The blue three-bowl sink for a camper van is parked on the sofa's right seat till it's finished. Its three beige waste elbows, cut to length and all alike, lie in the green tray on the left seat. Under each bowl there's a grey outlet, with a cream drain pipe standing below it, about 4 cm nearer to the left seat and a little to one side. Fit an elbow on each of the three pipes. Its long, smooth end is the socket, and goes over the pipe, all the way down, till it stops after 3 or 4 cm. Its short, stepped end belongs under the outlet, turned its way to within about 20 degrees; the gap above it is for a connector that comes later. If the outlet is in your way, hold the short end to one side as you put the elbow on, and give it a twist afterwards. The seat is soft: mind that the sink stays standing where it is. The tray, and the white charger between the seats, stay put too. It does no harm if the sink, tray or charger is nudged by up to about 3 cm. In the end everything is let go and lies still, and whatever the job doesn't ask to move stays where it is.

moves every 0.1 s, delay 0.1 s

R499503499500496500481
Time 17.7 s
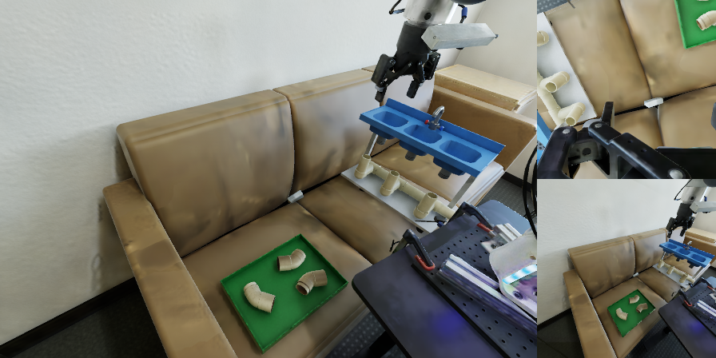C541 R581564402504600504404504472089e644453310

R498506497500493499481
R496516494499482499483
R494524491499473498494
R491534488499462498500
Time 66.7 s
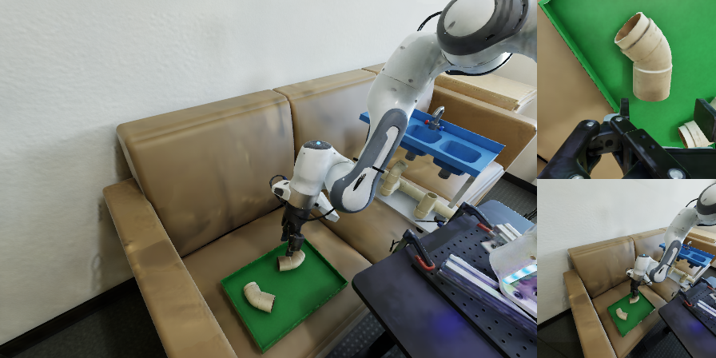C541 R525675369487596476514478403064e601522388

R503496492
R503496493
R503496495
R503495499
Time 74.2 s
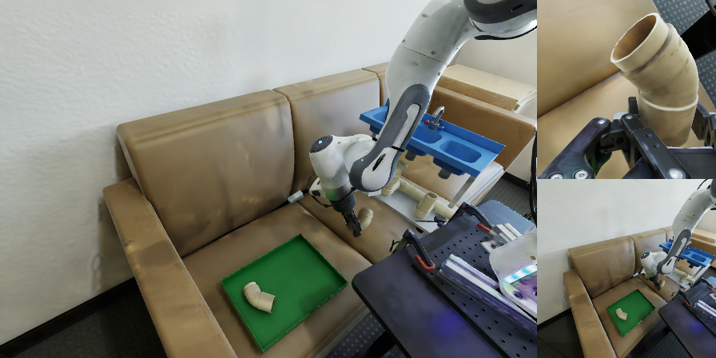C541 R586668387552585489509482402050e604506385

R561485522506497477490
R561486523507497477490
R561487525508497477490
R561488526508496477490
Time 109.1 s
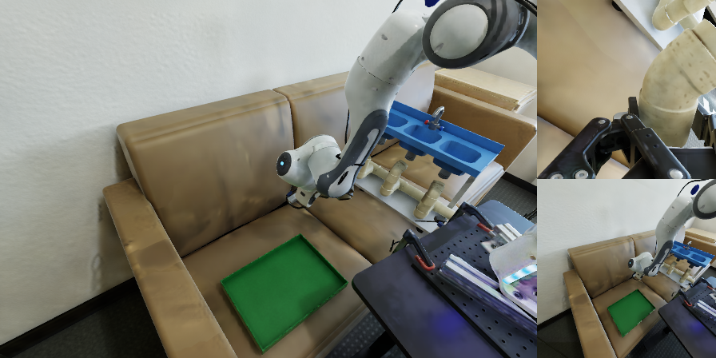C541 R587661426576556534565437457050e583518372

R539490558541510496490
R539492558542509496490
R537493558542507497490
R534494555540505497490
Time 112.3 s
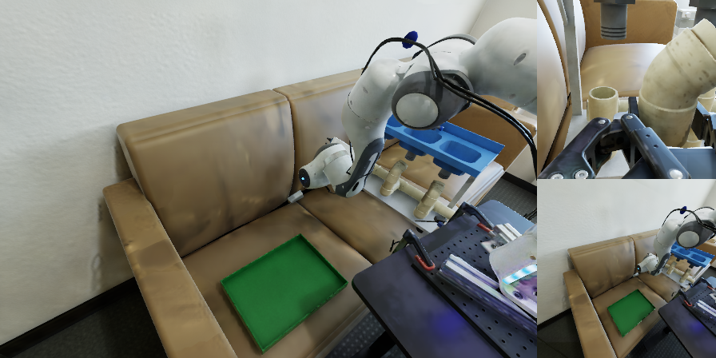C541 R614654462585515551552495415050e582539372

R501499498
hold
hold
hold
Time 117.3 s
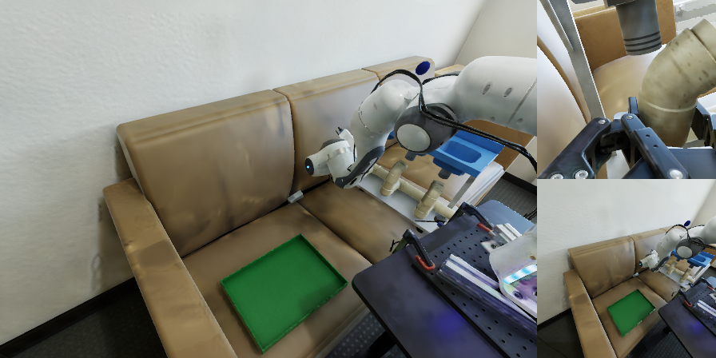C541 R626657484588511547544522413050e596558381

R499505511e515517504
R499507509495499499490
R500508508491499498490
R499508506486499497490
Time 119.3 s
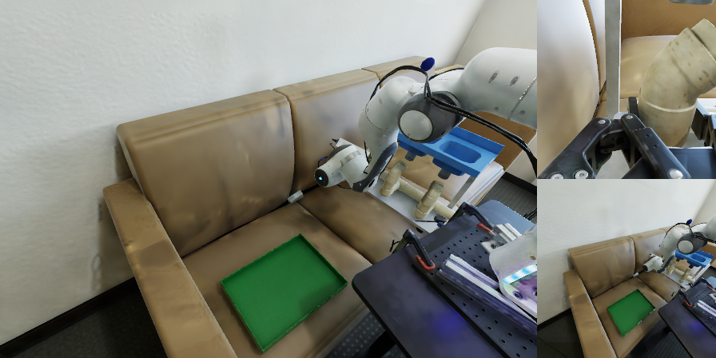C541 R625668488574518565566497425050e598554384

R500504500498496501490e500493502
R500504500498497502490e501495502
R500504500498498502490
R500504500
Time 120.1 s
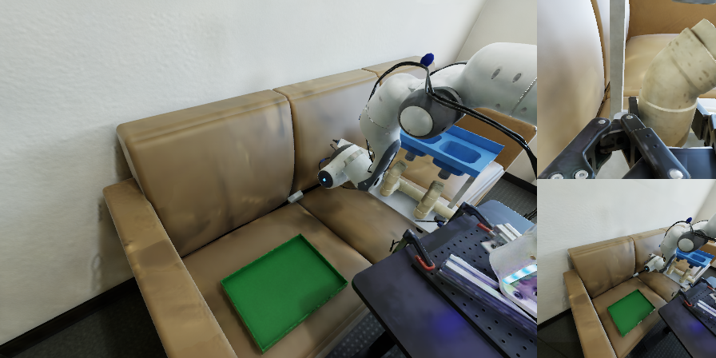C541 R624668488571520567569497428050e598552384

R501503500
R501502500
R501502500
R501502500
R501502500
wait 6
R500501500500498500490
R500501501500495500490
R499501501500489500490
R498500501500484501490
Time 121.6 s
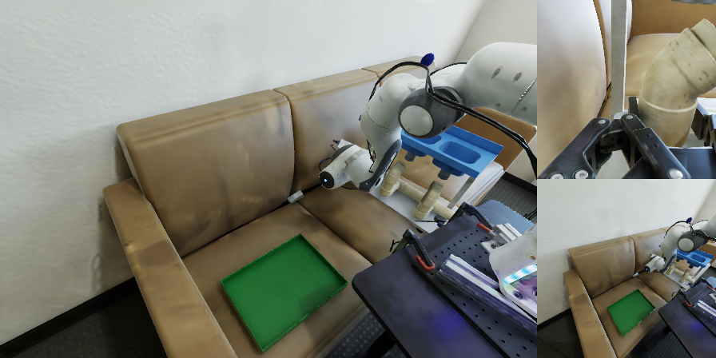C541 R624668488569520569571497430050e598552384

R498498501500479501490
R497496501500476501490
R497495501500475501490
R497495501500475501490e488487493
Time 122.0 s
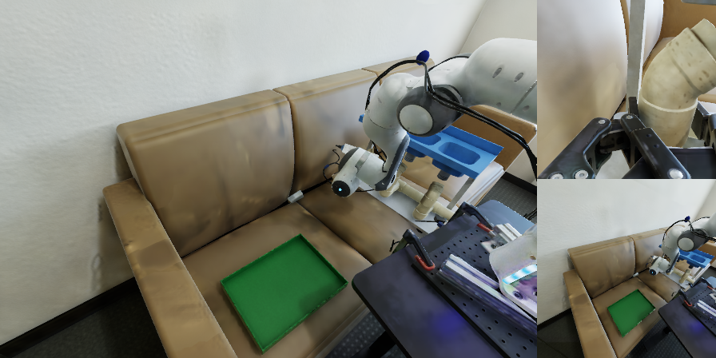C541 R624669488554519582584498445050e595549384

R497494501500475501490e490489494
R497494501499476501490
R497494500499478501490
R497493500500480500490
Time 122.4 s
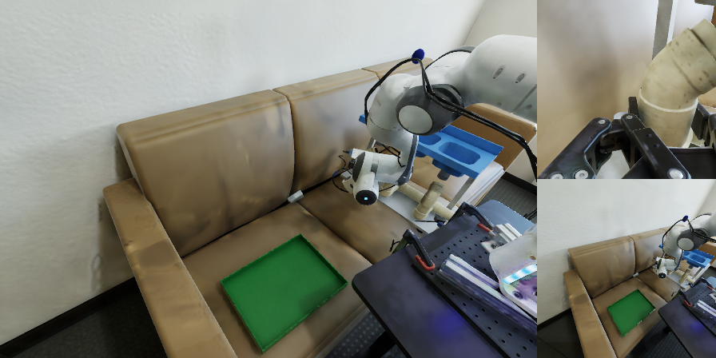C541 R623669489528520594596499471050e593547382

R498493500501485500490
R498494500501489499490e499497499
R499494500502493499490e500498501
R499494500502496499490
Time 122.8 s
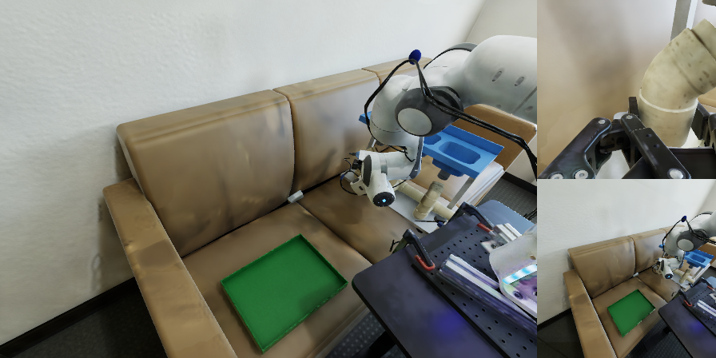C541 R622669489516521596599500484050e592546382

R500495500
R500495500
R500495500502499499517
R500495500502499499517
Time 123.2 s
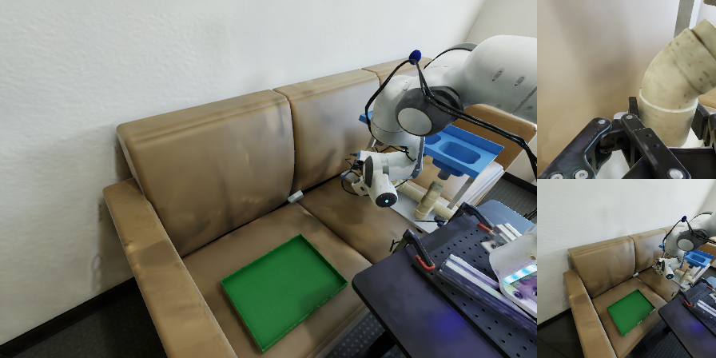C541 R622668489515521597599500485050e592546382

R500495500502499499517
R499493502502499499511
R495488507503498499500
R493487509504498499500
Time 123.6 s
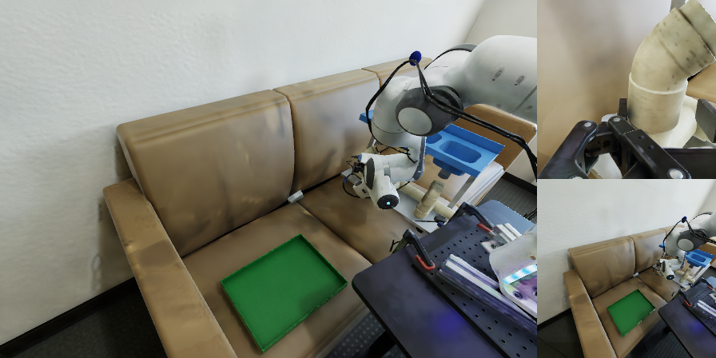C541 R624670487515522596599500484067e593546382

R494488508503498500500
R495491506
R497494504
R498497502
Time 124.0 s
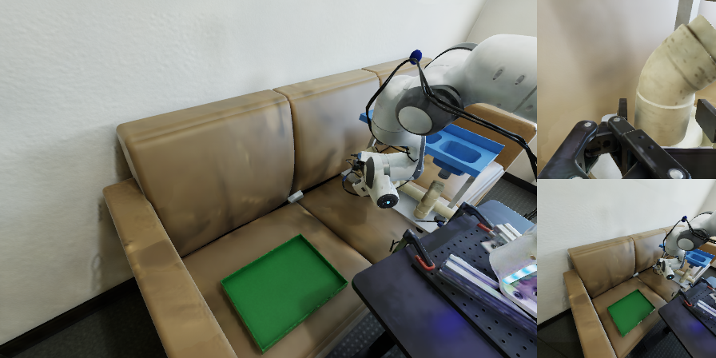C541 R622667489514520597599500486067e593546382

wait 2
R500501498500502499500
R500501498500504499500
R501501498500510500500
R502500497500516500500
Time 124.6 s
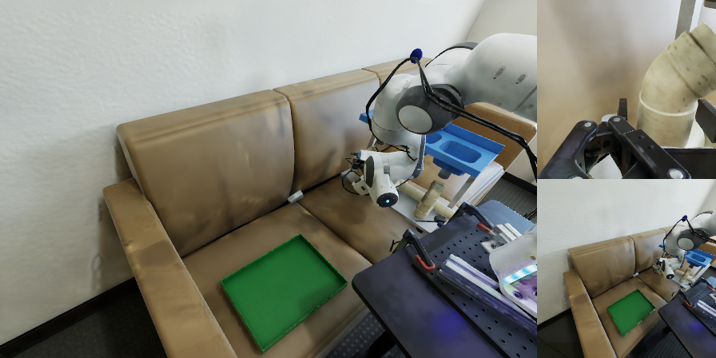C541 R622667489515519597599500485067e593545382

R501501496499521500500e509492508
R501502496498523500500e512492510
R504503498497525500500
R508502499497526500500
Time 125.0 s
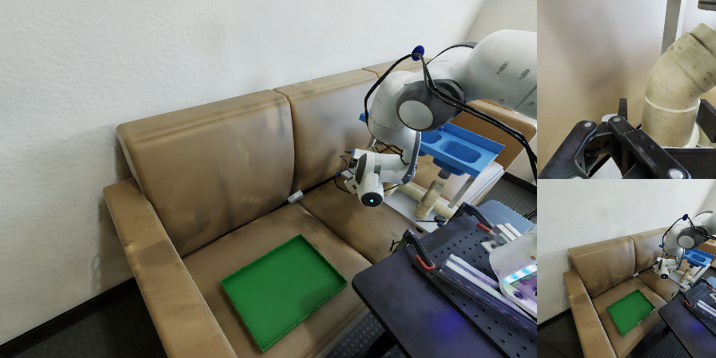C541 R621666488532518593594501467067e593544383

R509503499497527500500
R509504498497526500500
R508504497498524500500
R507505497498522500500
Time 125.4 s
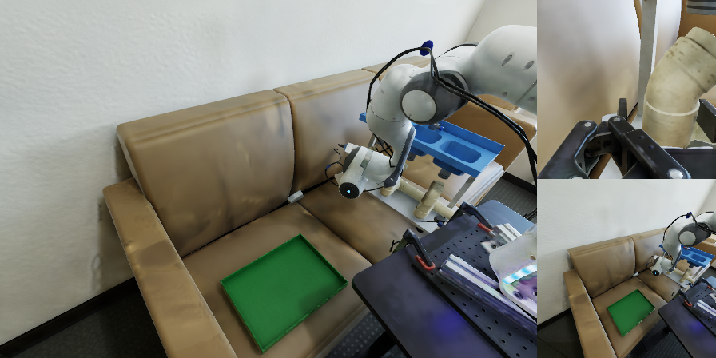C541 R622665488553519583584501446067e596543385

R507506496498517500500
R507508496498513500500
R507510496498509500500
R507511496498507500500
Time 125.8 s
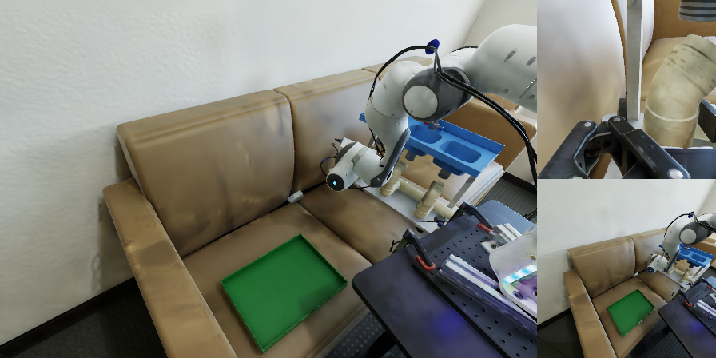C541 R622664488562520576578502437067e598544386

R507511495498506499500
R506511495498505499500
R504509496499504499460
R502506498499502500460
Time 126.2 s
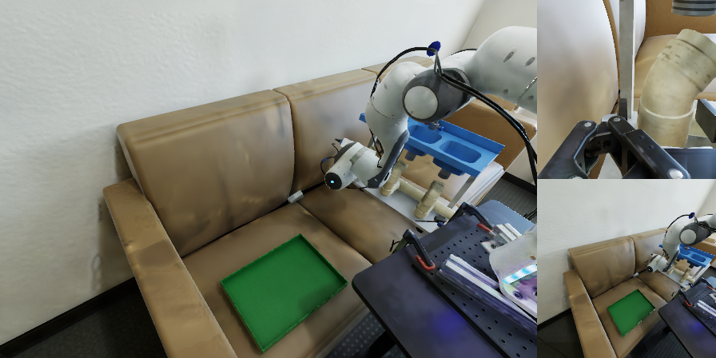C541 R623665487564520574575501434066e599545387

R500503500500501500460
R500500501500500500460
R502499500500500500460
R501499500500500500460
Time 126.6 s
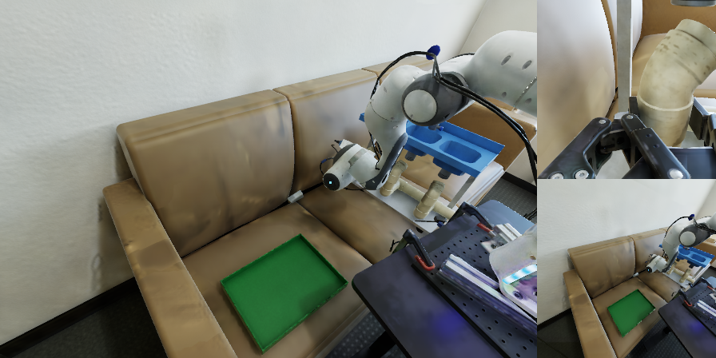C541 R623667487566520573574500433049e599547387

R500499500500500500460
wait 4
R500499500500498500490
R500500500500496500490
R500500500500491500490
R499500501500486500490
R499500501501481501490
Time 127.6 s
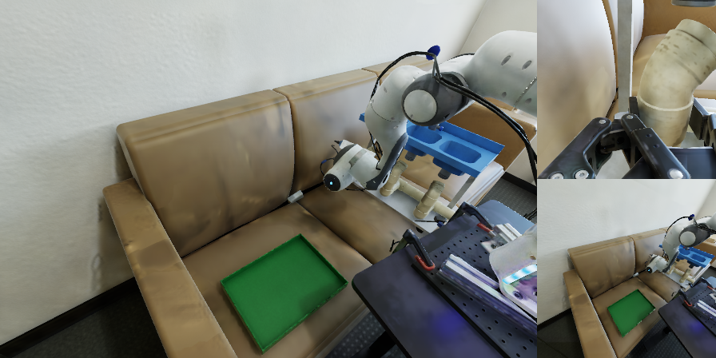C541 R623667487563519575577500436049e599547386

R499500501500477502490e493484498
R498499501499475503490e493483498
R498499501498474503490
R498498501497474503490
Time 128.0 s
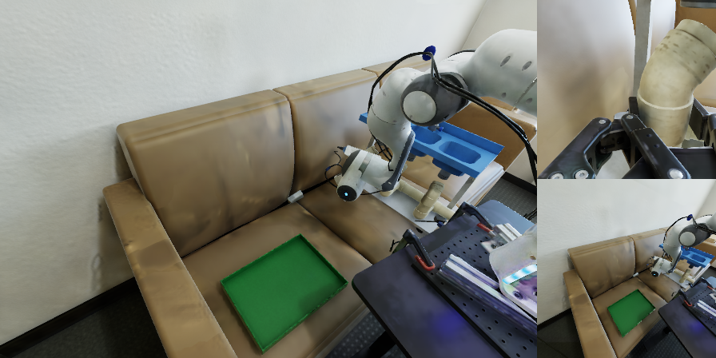C541 R623667487545517587589501454049e597545386

R498498500497475503490
R498498500497477503490
R498498500497479503490
R498498500497484502490
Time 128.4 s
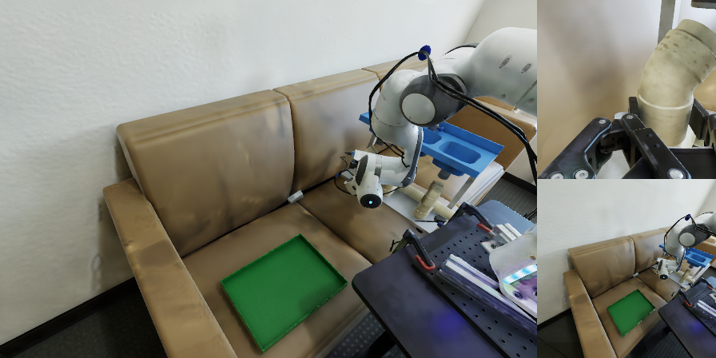C541 R622667488524517595597501475049e596544385

R499498500497488502490
R499499500498492502490e501494502
R499499500498495502490e502494502
R499499500498496502490
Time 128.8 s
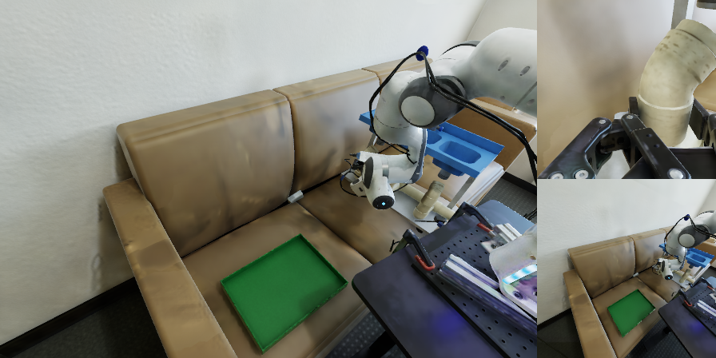C541 R622667488517518597598501483049e595544384

R499499500498497502490
R500499500498497502490
R500499500498498501490
hold
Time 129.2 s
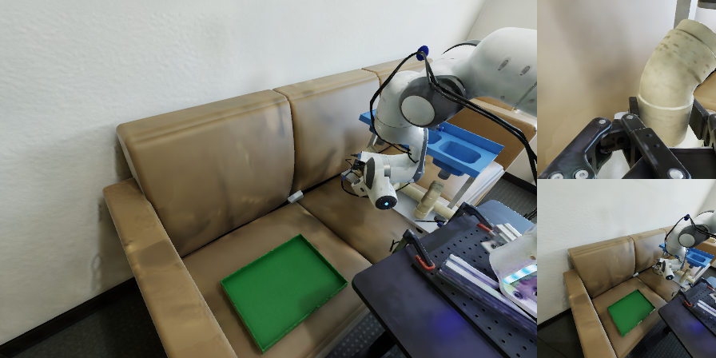C541 R622667488514519597599502485049e595544385

hold
hold
hold
hold
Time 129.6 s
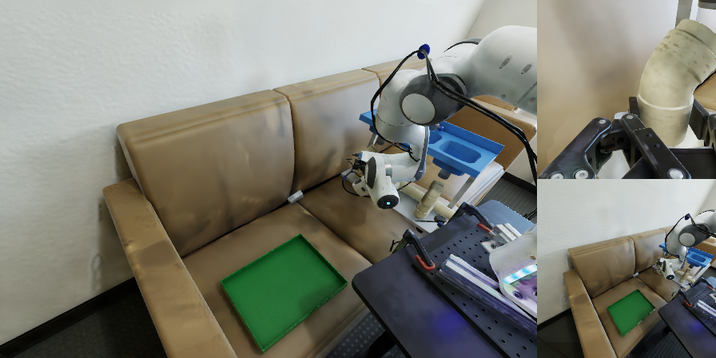C541 R622667488513519597599502486049e596543385

hold
hold
hold
hold
hold
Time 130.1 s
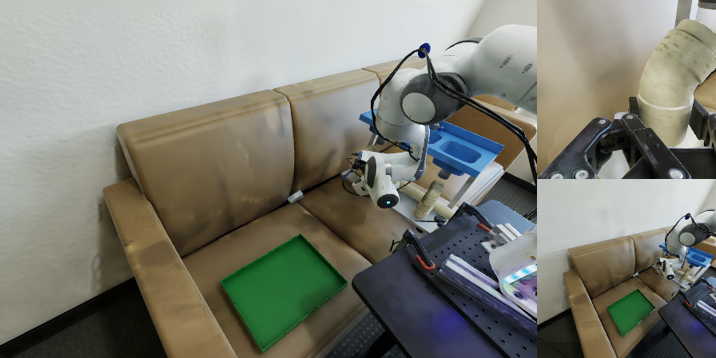C541 R622667488514520597599503485049e596543385

hold
R500500500500500500522
R500500500500500500522
R500500500500500500522
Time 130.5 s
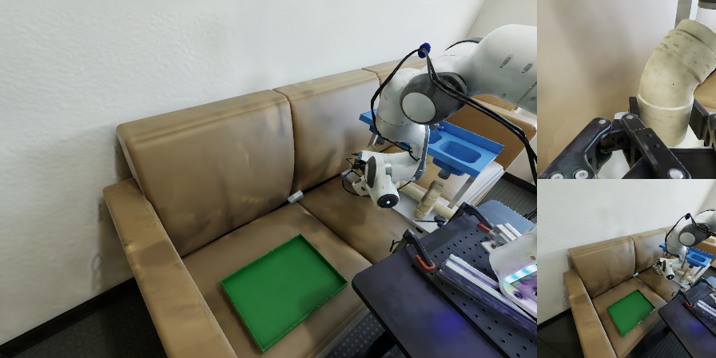C541 R622667488514520597599503485053e596543385

R500500500500500500515
R499500500500500500506
hold
hold
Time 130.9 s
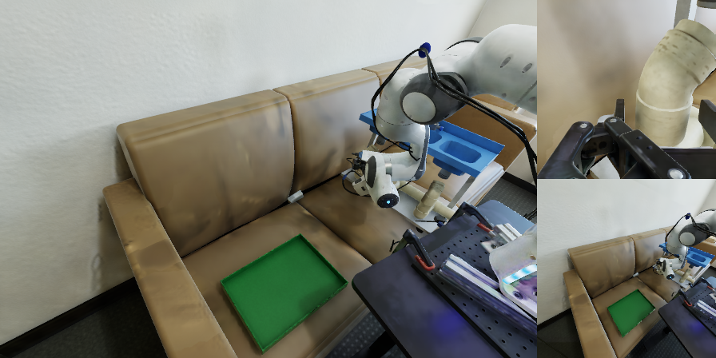C541 R622667488514520597599503485071e596542385

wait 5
R497500495500502500500
R496498490500505500500
R492495477500512499500
R490491464500518498500
R486488453499523498500
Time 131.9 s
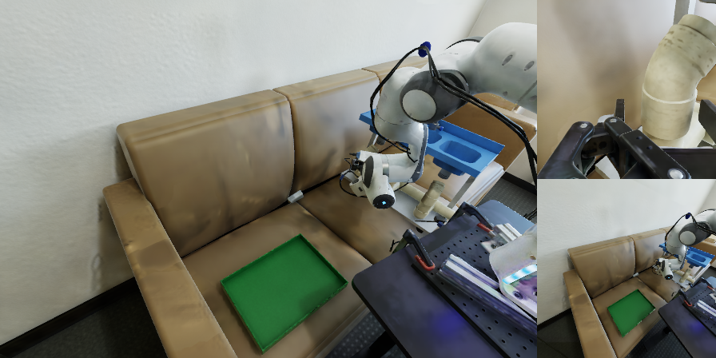C541 R620667485519521596598504480071e595541384

R484484446500525497500
R485481444500525497519
R489480444501525496519
R495481450501522495517
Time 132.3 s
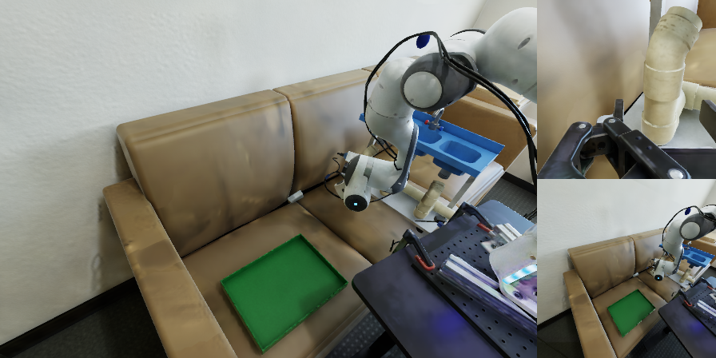C541 R612666471541523588590504457078e591535381

R500483457501519495507
R505486468501515495500
R509488476501511495500
R512490483502508495500
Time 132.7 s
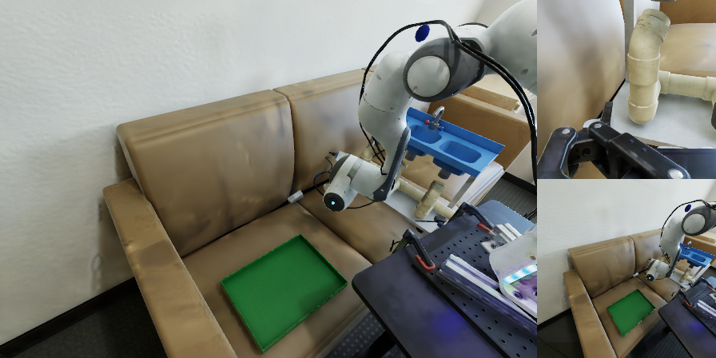C541 R607663460556524579581503441090e588531379

R513492487502505495500
R513493490502504496500
R513493491502503496500
R512493491502503496500
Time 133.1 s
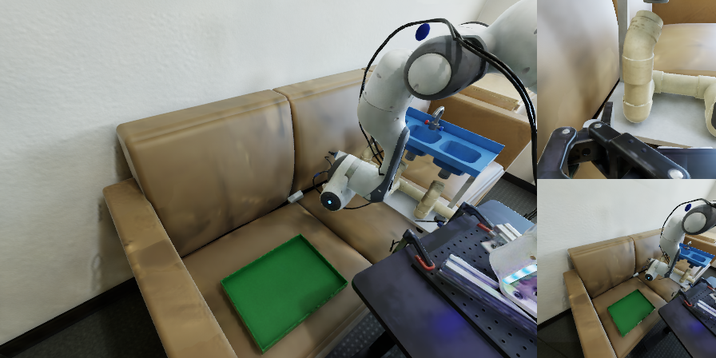C541 R608662460558524578580502440090e588531379

R512493491502503496500
R509494492502503496500
R505496495501502497500
R501497497
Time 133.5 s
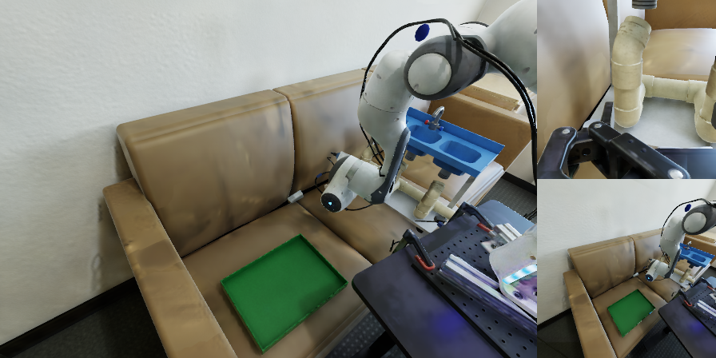C541 R611661458561521576578501437090e588531379

R499499499
hold
hold
hold
